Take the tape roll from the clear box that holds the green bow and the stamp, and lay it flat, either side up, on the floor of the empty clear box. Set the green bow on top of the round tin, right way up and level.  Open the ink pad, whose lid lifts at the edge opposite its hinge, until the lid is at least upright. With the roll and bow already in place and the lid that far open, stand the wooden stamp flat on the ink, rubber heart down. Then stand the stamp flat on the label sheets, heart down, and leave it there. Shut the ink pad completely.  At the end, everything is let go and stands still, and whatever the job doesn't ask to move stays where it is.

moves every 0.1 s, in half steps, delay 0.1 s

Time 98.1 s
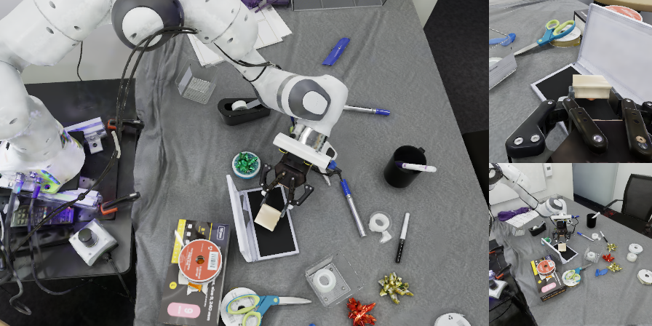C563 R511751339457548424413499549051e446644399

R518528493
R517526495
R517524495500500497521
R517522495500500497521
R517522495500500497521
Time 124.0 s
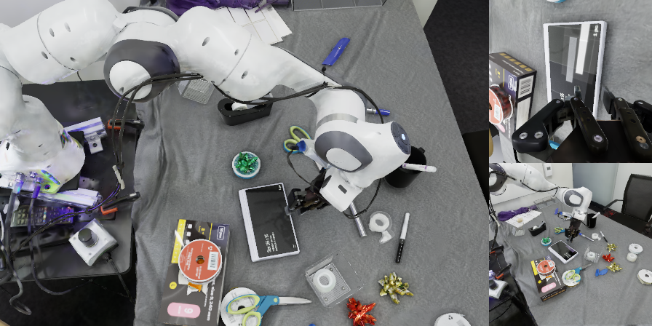C563 R524751339450586490585551515035e451645374

hold
R501486501503500494540
R503474503504498490540
R507434504506498477540
R507400507509498466540
R498372513512498461532
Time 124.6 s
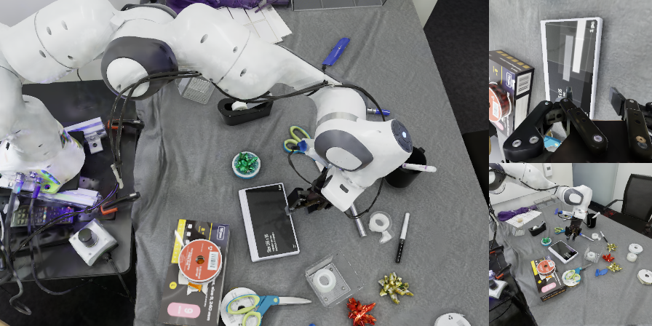C563 R527747338455589490587546515061e450641374

R487360521515498458523
R476376527516498462514
R470400529516498468505
R466436528514498475500
R469464525513498482500
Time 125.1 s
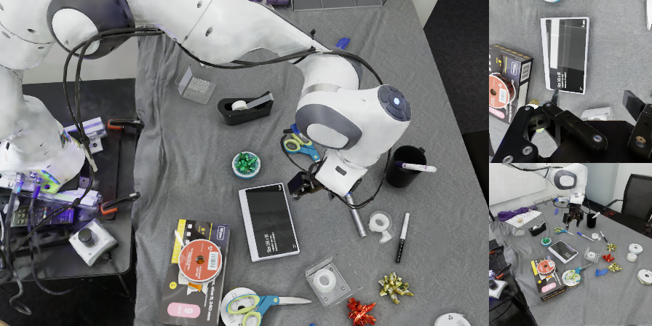C563 R531724337476597492595525516089e440619376

R473488524510498487500
R477500522509498492500
R483504520507496493500
R486504520506496494500
R487502518506496494500
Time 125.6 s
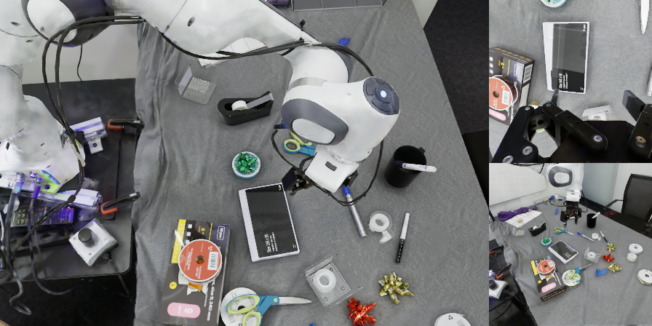C563 R529721338480598494596521517089e435612376

R488500517506498494500
R486500514507498496500
R484502510
R486504503
R492506500
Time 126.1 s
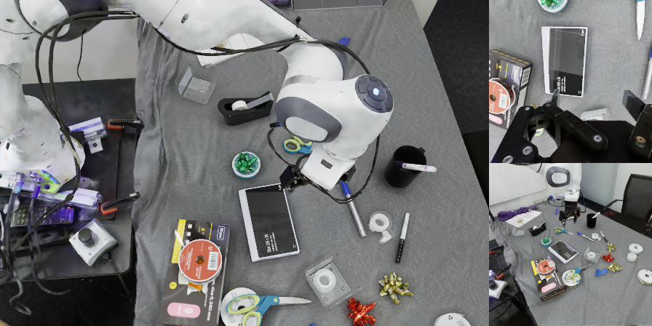C563 R528720340483598497597518519089e433610377

R497506500
R501504501
R504502501
R506500500
R504500499
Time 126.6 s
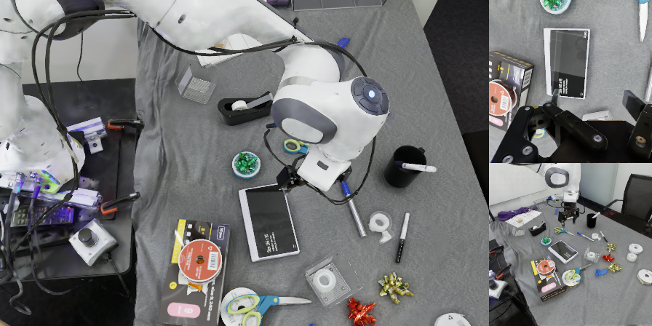C563 R527721340482598497597518519089e433610377

R506500497
R506500497
R506500497
R506500497
R504500499
R503502497
R503502497
R501504496
R500504497
R500504497
R501504499
R501504499
R501504499
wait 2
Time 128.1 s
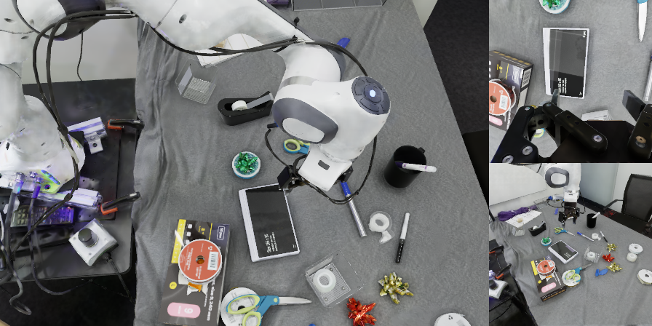C563 R527721340483598497597518519089e433610377

hold
hold
hold
hold
hold
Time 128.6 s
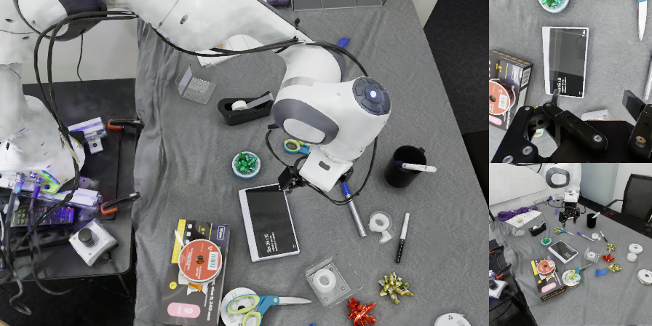C563 R528721340483598497597518519089e433610377

done
